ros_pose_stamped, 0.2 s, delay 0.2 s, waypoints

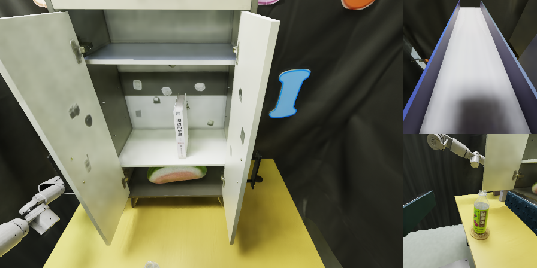R 223 17 262, 30 95 -5, 96 -30 0, 94. L 725 565 226, 89 1 -45, 1 -100 0, 33. Base. Camera 55 -1 938, 81 -2 -58, -2 -100 0
right_pose: {position: {x: 0.2226, y: 0.0165, z: 0.2615}, orientation: {x: -0.581, y: -0.430, z: -0.557, w: 0.409}}
right_gripper: {position: 0.0940}
left_pose: {position: {x: 0.7251, y: 0.5646, z: 0.2263}, orientation: {x: -0.852, y: -0.005, z: -0.523, w: 0.000}}
left_gripper: {position: 0.0334}
base: {forward: 0.0000, left: 0.0000, turn_left: 0.000}

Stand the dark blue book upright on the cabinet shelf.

right_pose: {position: {x: 0.2227, y: 0.0165, z: 0.2619}, orientation: {x: -0.586, y: -0.430, z: -0.555, w: 0.404}}
left_pose: {position: {x: 0.5898, y: 0.5492, z: 0.2465}, orientation: {x: -0.817, y: 0.086, z: -0.567, w: -0.065}}
left_gripper: {position: 0.0000}
